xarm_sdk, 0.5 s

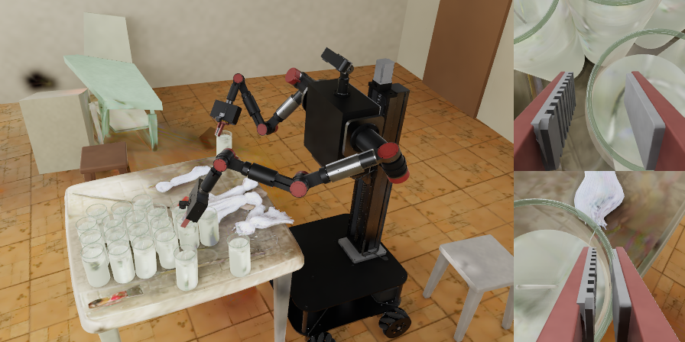R 377 -501 148, 51 38 -77, 59 -81 0, 7. L 682 106 156, 47 -16 -87, -31 -95 1, 27. Camera 875 1408 1265, -29 -77 -56, -94 35 0
right.set_servo_cartesian([377.3, -501.5, 147.7, -179.7, -39.3, 35.9])
right.set_gripper_position(84)
left.set_servo_cartesian([681.7, 105.8, 155.6, 179.7, -30.0, -18.2])
left.set_gripper_position(334)

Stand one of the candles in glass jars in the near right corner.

right.set_servo_cartesian([377.1, -501.1, 142.5, -179.7, -39.3, 36.0])
right.set_gripper_position(0)
left.set_servo_cartesian([682.1, 106.9, 146.7, 179.8, -30.0, -18.3])
left.set_gripper_position(339)
